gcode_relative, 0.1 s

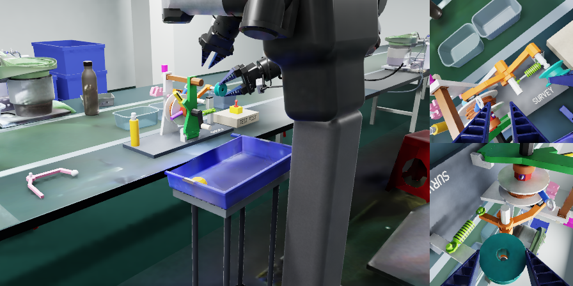R 424 -117 165, 48 76 -44, 1 50 86, 52. L 429 -29 266, 64 -9 -77, -50 -81 -32, 24. Camera -569 1004 473, 64 -69 -33, -73 -68 1

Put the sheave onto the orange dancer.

T1 G91 G1 X2.1 Y0.3 Z-0.2 A0.0 B0.0 C0.0 S10.3
T2 G91 G1 X0.0 Y0.0 Z0.0 A0.0 B0.0 C0.0 S24.9
